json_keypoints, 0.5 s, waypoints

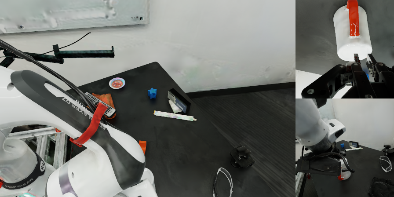R 355 -127 150, 27 54 -80, -84 53 7, 19. Camera 342 -359 784, 14 66 -74, 98 -20 0
{"arm": {"points": [322.7, -191.2, 245.6, 371.6, -137.1, 148.3, 339.0, -116.7, 151.0]}}

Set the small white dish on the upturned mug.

{"arm": {"points": [363.4, 25.6, 237.0, 377.1, 82.8, 130.7, 350.7, 103.9, 145.0]}}
